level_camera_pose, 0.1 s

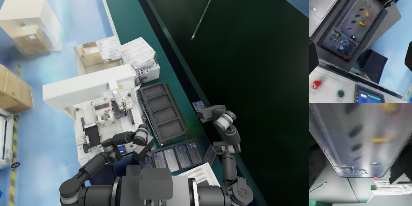R 350 984 455, -18 85 50, -95 0 -33, 75. L -53 1100 151, 0 93 -38, -60 -30 -74, 86. Camera 1284, 1 89 46, 100 -1 0
R587746364482585550405500467075 L487775288500593462440470426086

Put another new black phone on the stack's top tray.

R587747363483585549405500467034
